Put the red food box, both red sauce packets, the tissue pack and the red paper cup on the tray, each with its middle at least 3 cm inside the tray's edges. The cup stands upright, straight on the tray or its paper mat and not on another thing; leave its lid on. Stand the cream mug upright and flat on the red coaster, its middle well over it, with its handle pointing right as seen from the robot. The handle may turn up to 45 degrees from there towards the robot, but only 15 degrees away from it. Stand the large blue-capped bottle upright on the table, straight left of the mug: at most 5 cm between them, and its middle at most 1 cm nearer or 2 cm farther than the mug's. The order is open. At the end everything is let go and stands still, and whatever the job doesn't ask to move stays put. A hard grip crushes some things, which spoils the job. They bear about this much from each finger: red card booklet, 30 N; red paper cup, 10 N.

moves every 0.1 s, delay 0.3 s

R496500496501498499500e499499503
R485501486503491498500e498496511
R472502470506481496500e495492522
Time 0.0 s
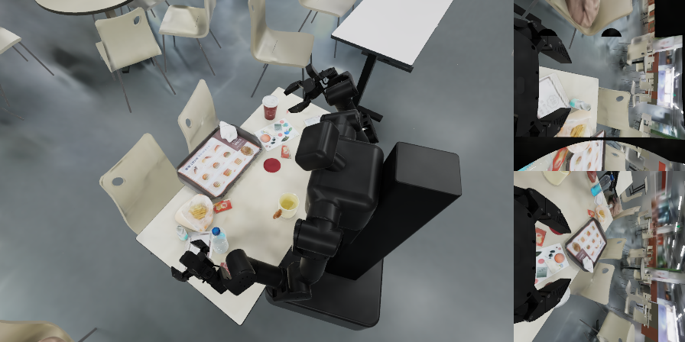C559 R531767504419558490489501599108e620780463 L423803338433558546555497583108e539798312

R464506456509474494500e492488531
R464511443510468492500e490484536
R470517434510465491500e488480539
R481524430510464490500e487477538
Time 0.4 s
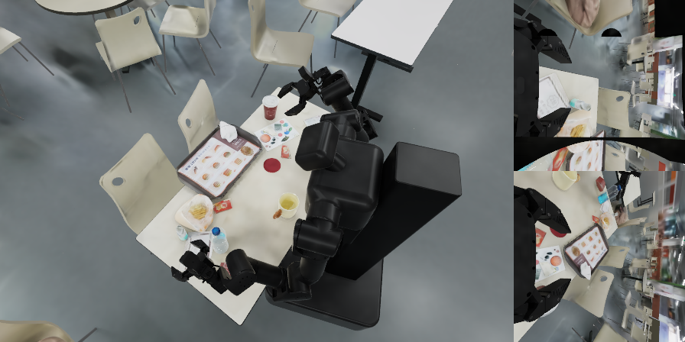C559 R521768494426564477466495594108e618777470 L423803338433558546555497583108e539798312

R494529432509465489500e486476535
R506531438508468489500e486476531
R513528449506473490500e487478526
R516523463504479491500e489483519
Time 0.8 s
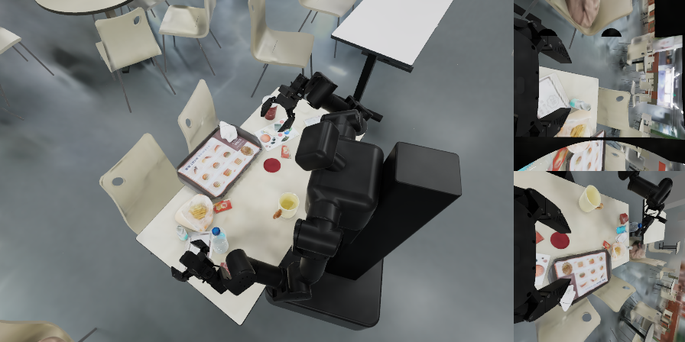C559 R513775470449575458429491569108e615770483 L423803338433558546555497583108e539798312

R512515479503487494500e493489512
R505506491501495498500e497495505
R501501498
hold
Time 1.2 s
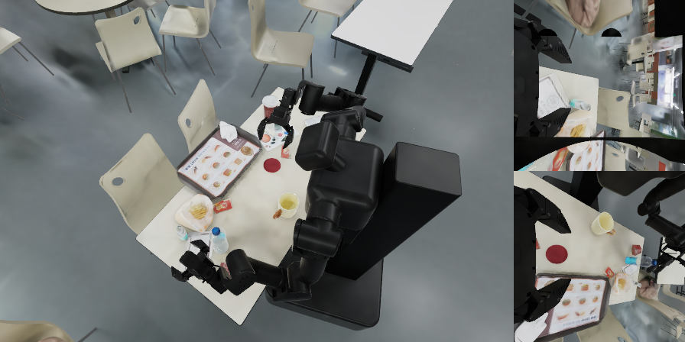C559 R518786451478584451408498539108e610762493 L423803338433558546555497583108e539798312

hold
hold
R499500499501499500500e498498502
R497501496502497501500e494496505
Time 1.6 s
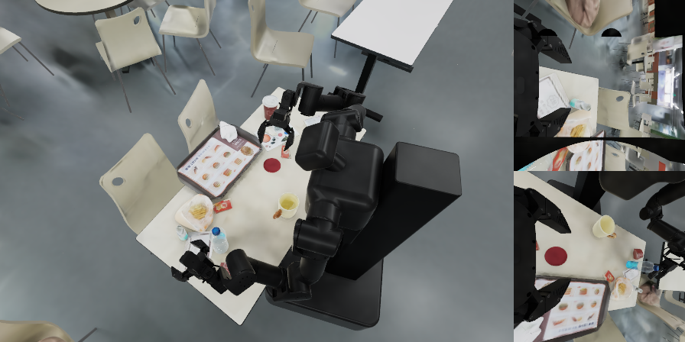C559 R518786450478584451407498538108e610761494 L423803338433558546555497583108e539798312

R494503493503494501500e490493509
R493506490505491501500e486490512
R491509489507490502500e483486515
R492512488508488502500e482482517
R494515489509487501500e480477518
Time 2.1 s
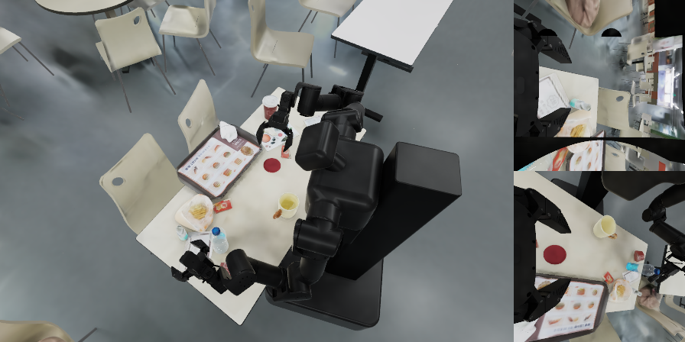C559 R516788448481586453405495530108e606758497 L423803338433558546555497583108e539798312

R496518492510487501500e480473518
R500521496510487500500e482468517
R504524502511487499500e483464516
R508526509512489498500e486460514
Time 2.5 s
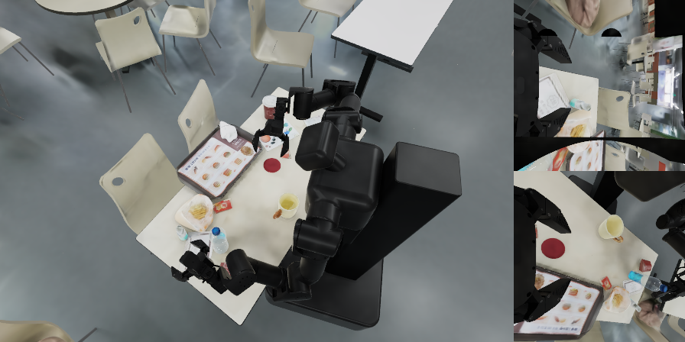C559 R513793443485591461401489512108e599749504 L423803338433558546555497583108e539798312

R511527516512491498500e490458511
R515527524512492497500e495456508
R518527532511495496500e499455505
R520524538511498497500e504455502
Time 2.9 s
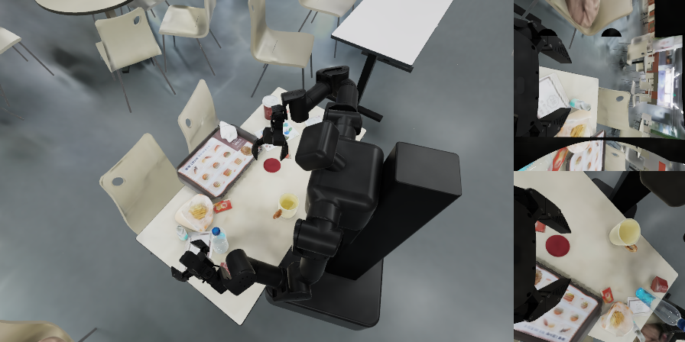C559 R514802444491596472401489496108e594736509 L423803338433558546555497583108e539798312

R523520542510500497500e508455499
R527518543509502496500e511459496
R526514544508504497500e514464494
R525510542507505497500e515467492
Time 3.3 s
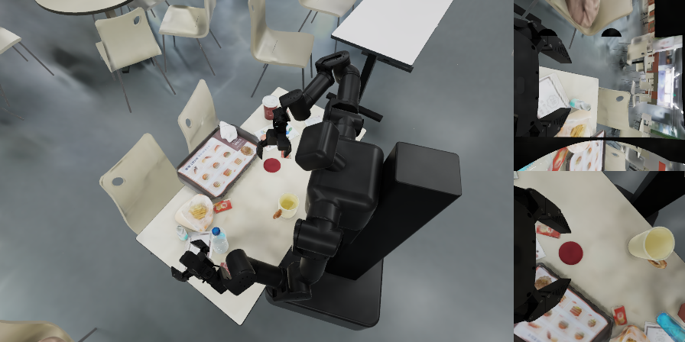C559 R523813458496599487401495487108e594717511 L423803338433558546555497583108e539798312

R524506539506506498500e516472491
R522504533504506499500e516476491
R519502527503506499500e514481491
R514501521503505499500e510487493
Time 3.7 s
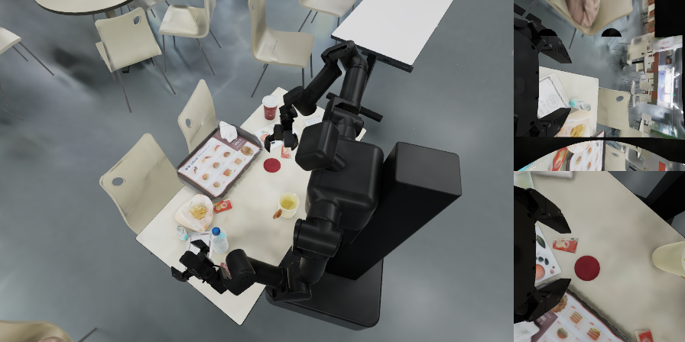C559 R533817473499600496400499493108e599704508 L423803338433558546555497583108e539798312

R508501513502503500500e506493496
R503500507e503497498
R501500504
R501500503
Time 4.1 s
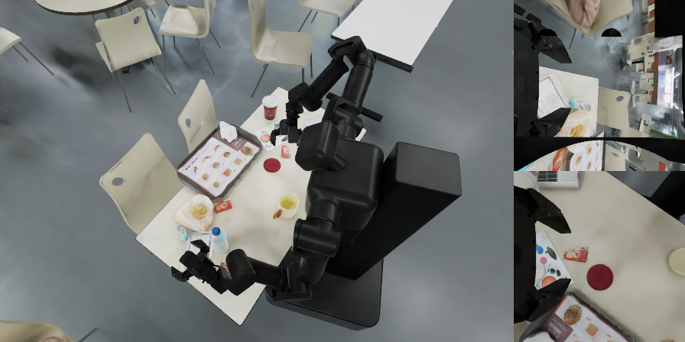C559 R539818481500600499400500499108e603698506 L423803338433558546555497583108e539798312

R501500503
R500500503
R500500502
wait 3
R500506501500500500492
R500512501500500500492
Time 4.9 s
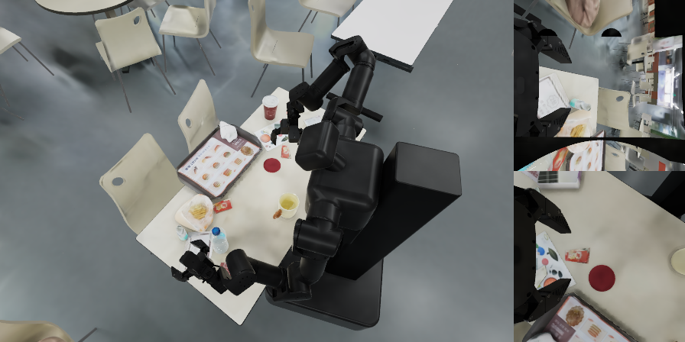C559 R539818481500600500400500499108e603698505 L423803338433558546555497583108e539798312

R501516499500500499484
R502516498500500499484
R502511497499500499484
R502510498499500500484
R501511499500500500484
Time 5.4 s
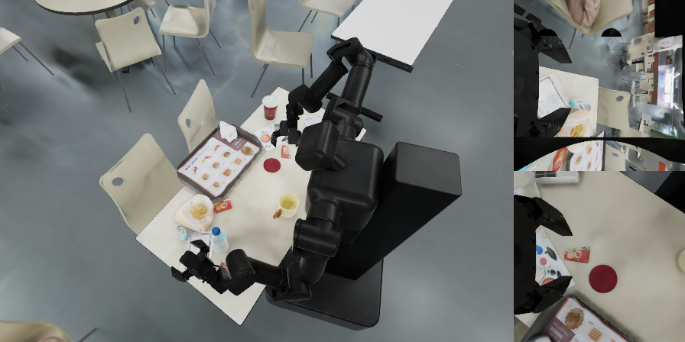C559 R538822482499600501400499499097e602701507 L423803338433558546555497583108e539798312

R502511498500500499486
R501510498499500499491
R502510499
R502508499
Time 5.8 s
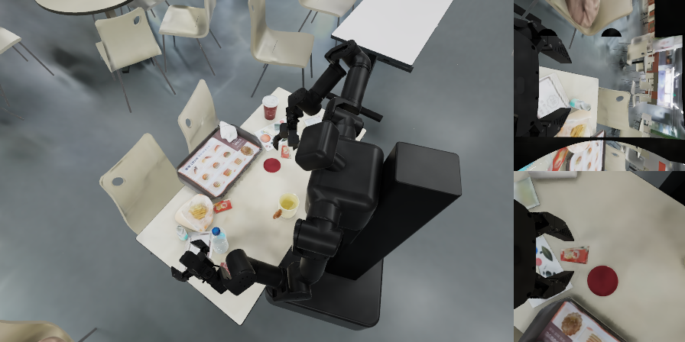C559 R538826482499600501400499499077e601704508 L423803338433558546555497583108e539798312

R501506498
R501504498500500500492
R501502499500501500492
R501501498500500500484
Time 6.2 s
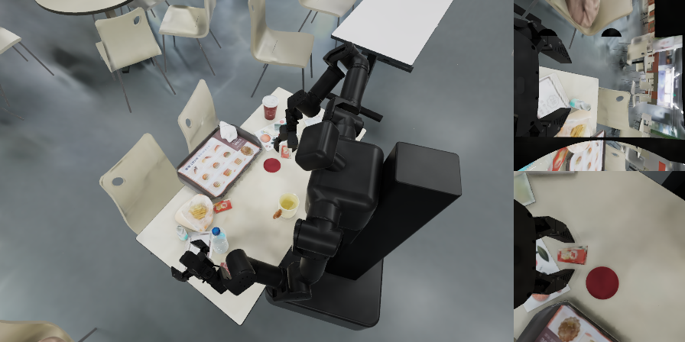C559 R539829482500600500400500499070e600707509 L423803338433558546555497583108e539798312

R501500497499500500484
R501500497499500500484
R501500498500500500484
R500500499500500500484
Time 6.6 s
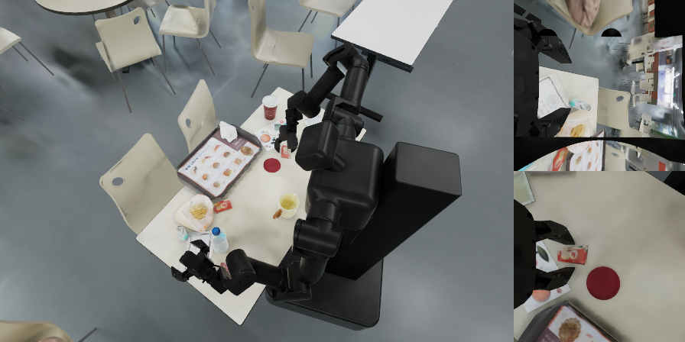C559 R539830482500600500400500500058e600707509 L423803338433558546555497583108e539798312

R500500499500500500484
R500500499500500500484
R500501499500500500492
R500501499499500500492
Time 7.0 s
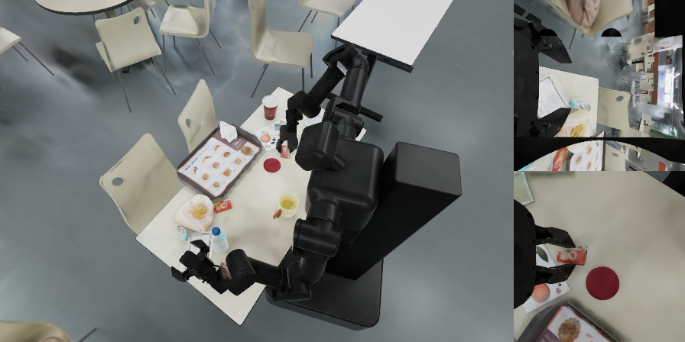C559 R539830482500600500400500500044e600707509 L423803338433558546555497583108e539798312

R500496499499500500492
R501491499
R499486501
R498484501
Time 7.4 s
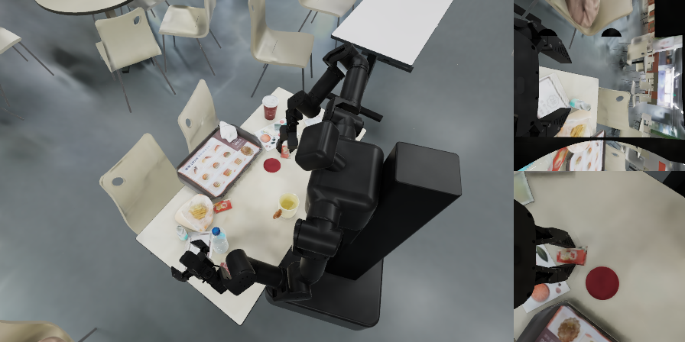C559 R539830481500600500400500500043e600707509 L423803338433558546555497583108e539798312

R498484501
R498487501
R498493501
R498497501
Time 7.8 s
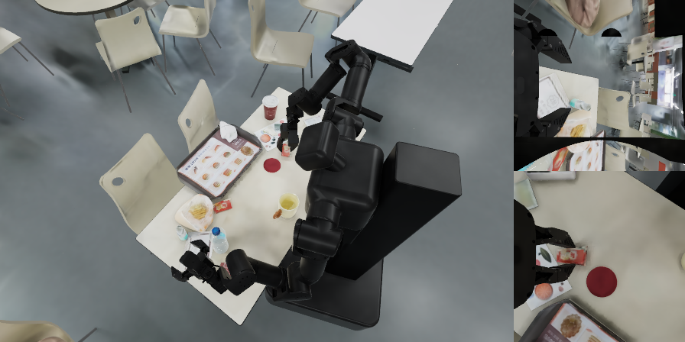C559 R539825481500600499400500500043e601703507 L423803338433558546555497583108e539798312

hold
hold
R490496502500498501490e500505501
R465488507500493503490e499516504
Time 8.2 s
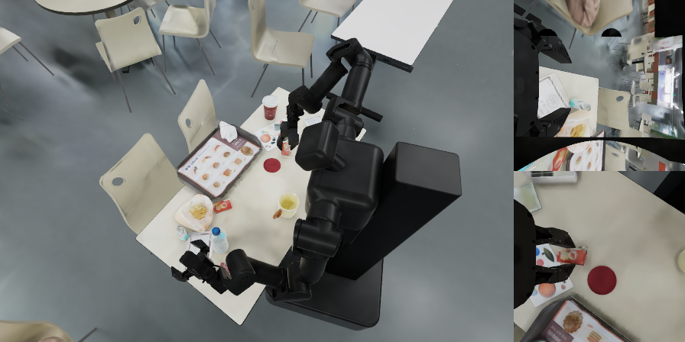C559 R539823481500600499400500500043e602702507 L423803338433558546555497583108e539798312

R436476515500489507490e495528507
R420461523502486510490e490534508
R421451530505486510490e485534507
R433451529506489509490e483528506
R455464520504493506490e486517503
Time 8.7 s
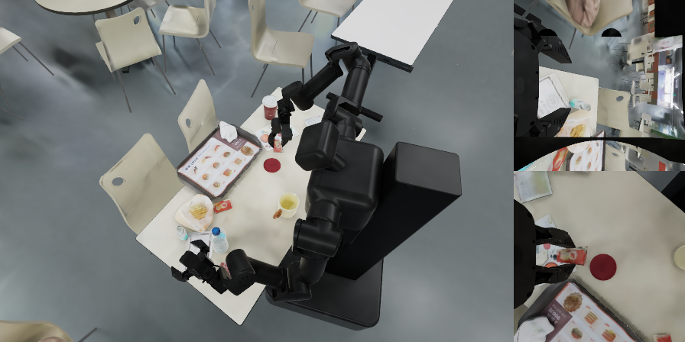C559 R520815486495600499401495484043e600710509 L423803338433558546555497583108e539798312

R479483509502498503490e493506501
R494496503
hold
hold
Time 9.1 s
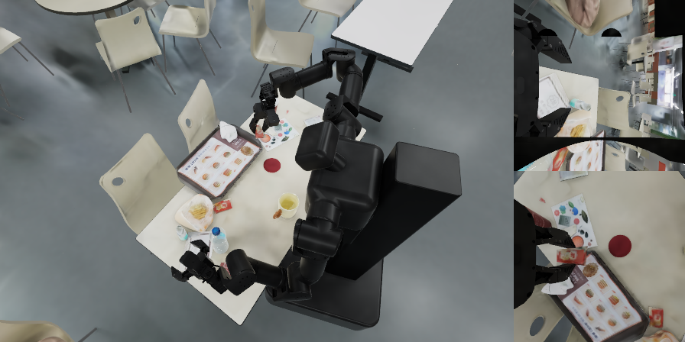C559 R502801494487599504405489472043e595718511 L423803338433558546555497583108e539798312

hold
R496502499499499501490e498503500
R489508493497496500490e491513501
R480518486495492499490e479526502
R471525477493488499490e466535500
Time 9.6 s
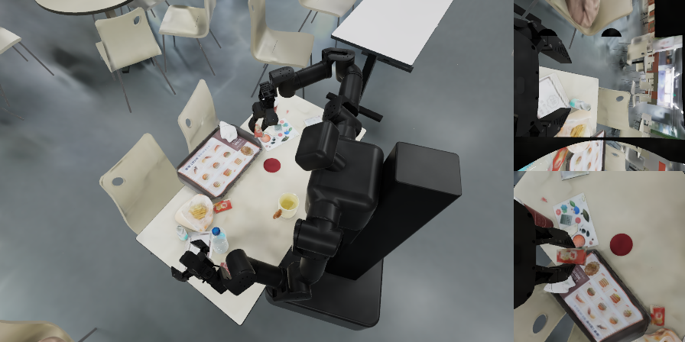C559 R502801494487599504405488472043e593721511 L423803338433558546555497583108e539798312

R466529469493485498490e455537497
R463531462496481497490e444535492
R461528458499477497490e436529486
R463523460502476496490e434520481
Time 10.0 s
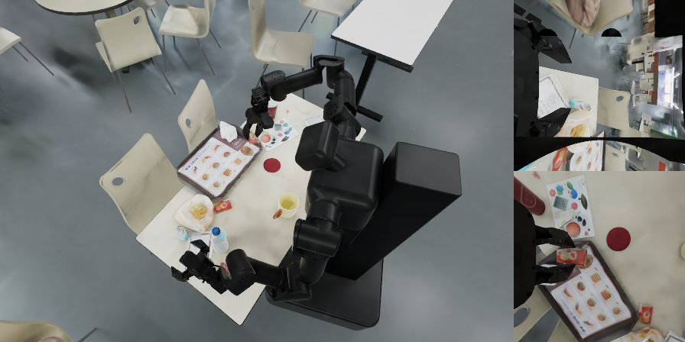C559 R493809487488599495409487460043e584730511 L423803338433558546555497583108e539798312

R467517467505477496490e437510477
R471511474507479497490e445502477
R478506484508483498490e458497480
R486502492506490499490e475497487
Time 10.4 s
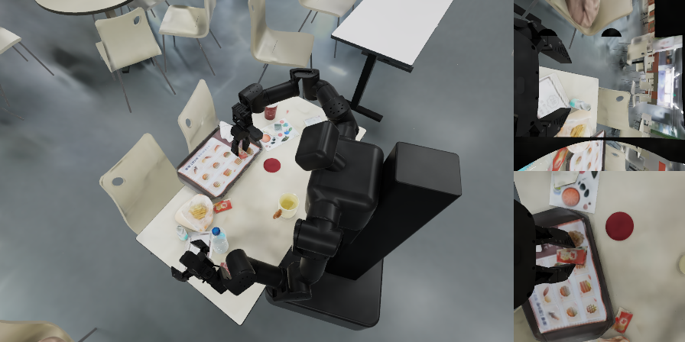C559 R477821469497600492430493429043e558740504 L423803338433558546555497583108e539798312

R494500499503496500490e490498495
hold
hold
hold
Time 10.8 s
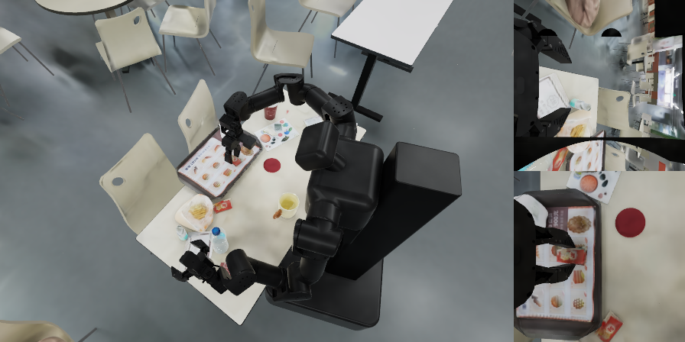C559 R471822464500600500443500418043e545741499 L423803338433558546555497583108e539798312

hold
R500507501
R500512501
R502511499
R502509499
R501509499
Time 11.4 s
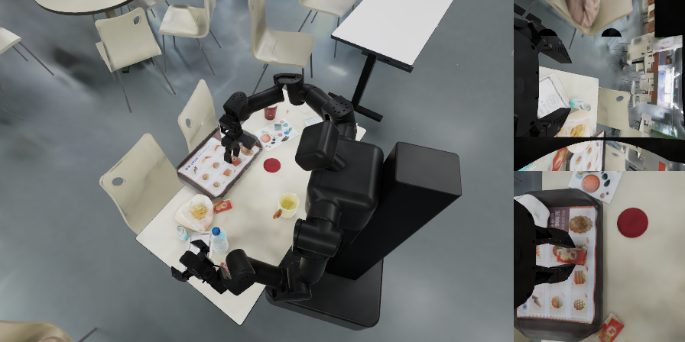C559 R470824465499600500443500418043e544741498 L423803338433558546555497583108e539798312

R501508499
R501507499
R501504499499500499520
R501502499499500499520
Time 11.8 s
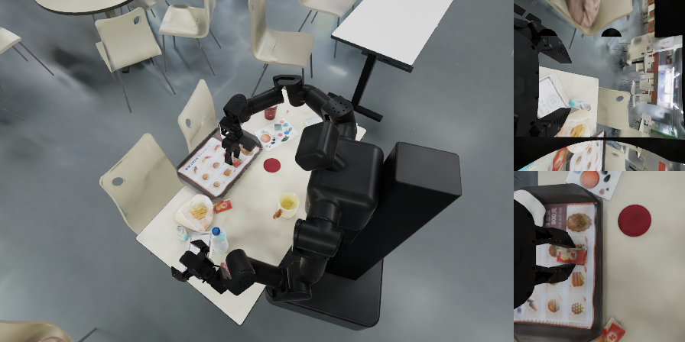C559 R471827465499600500443500418043e544742498 L423803338433558546555497583108e539798312

R500501499500500500517
R500501498500500500507
R501501498
R501501498
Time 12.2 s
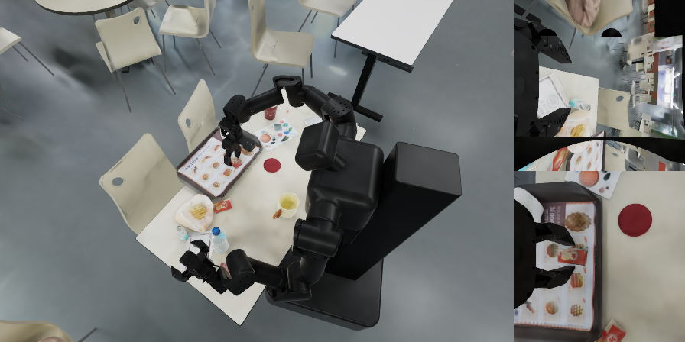C559 R471828465500600500442500418061e544742498 L423803338433558546555497583108e539798312

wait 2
R500494499
R500488499
R499488501
R498487502500501501506
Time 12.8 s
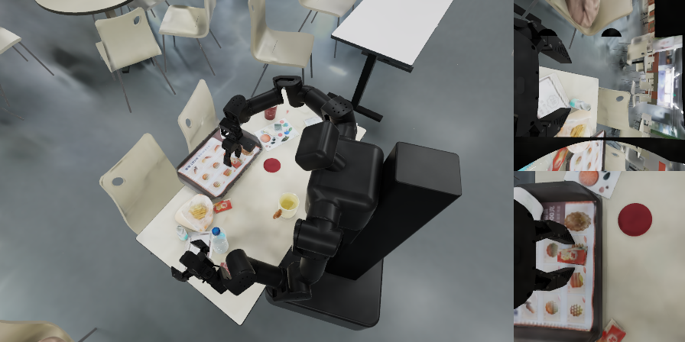C559 R471828464500600500442500418062e544742498 L423803338433558546555497583108e539798312

R498485502500500500506
R498482503
R497482502
R498483502
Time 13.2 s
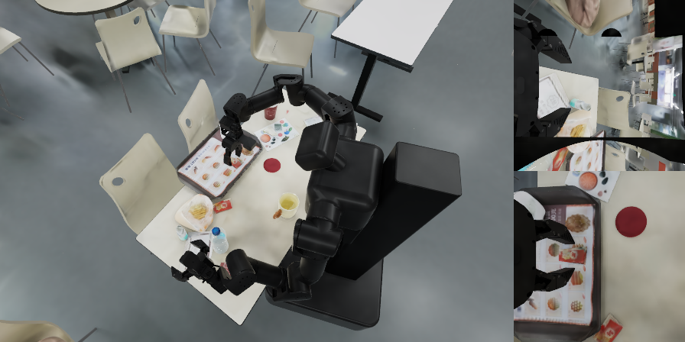C559 R472824464501600499442500418065e544741498 L423803338433558546555497583108e539798312

R498483502
R498489502
R498495502
R499498502
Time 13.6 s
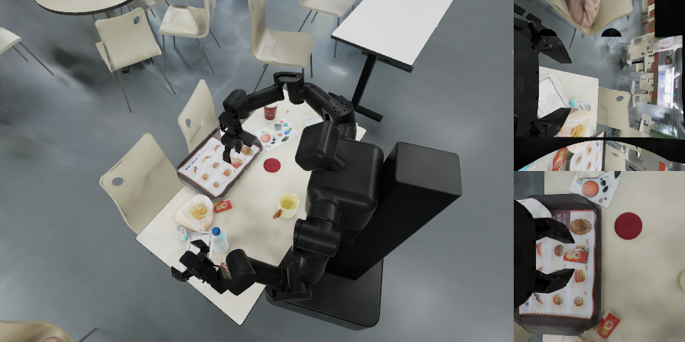C559 R471818464501600499443500418068e544739499 L423803338433558546555497583108e539798312

R499498502
R499498502
R499498501
hold
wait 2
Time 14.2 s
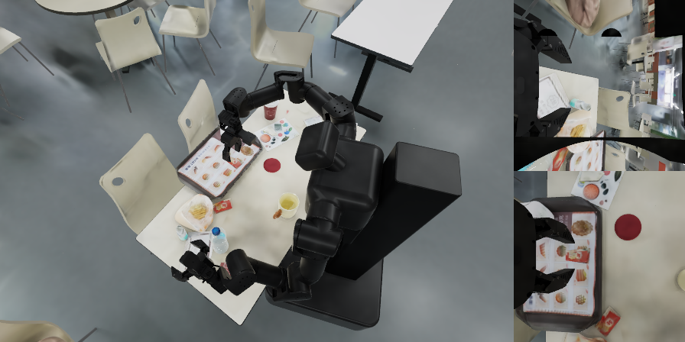C559 R471816464501600499443500418068e544738499 L423803338433558546555497583108e539798312

hold
R495500493500497502500e497501498
R483502474501489506500e485503489
R470503447500477510500e470506477
R465502423500468512500e459507464
R468502409500463512500e454506455
R477500402501460511500e455504447
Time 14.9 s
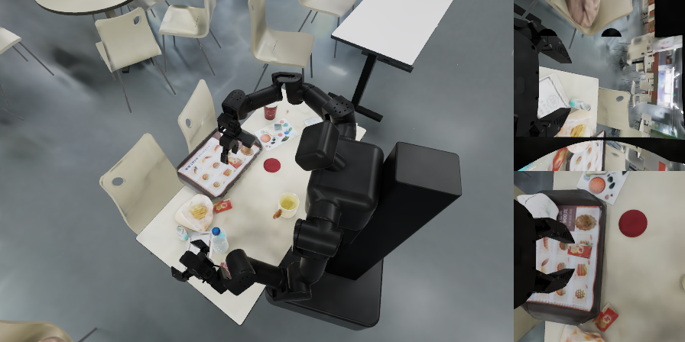C559 R466816458494600500453497412068e540739496 L423803338433558546555497583108e539798312

R489500407502461509500e460502445
R499501419503466506500e468500448
R503500439503474504500e477498457
R504500463502484502500e487498472
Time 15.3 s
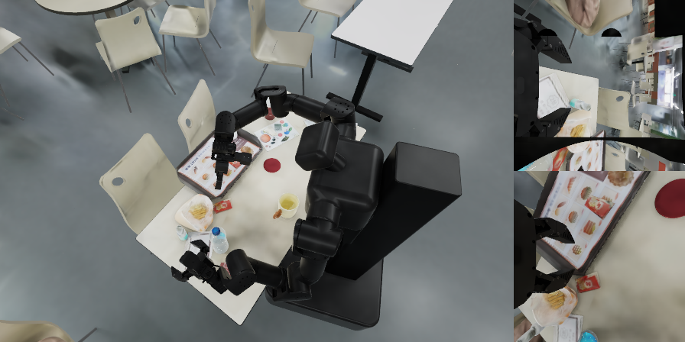C559 R454817422478597494506495400068e524741479 L423803338433558546555497583108e539798312

R502501486501494500500e495500488
R501502498
hold
hold
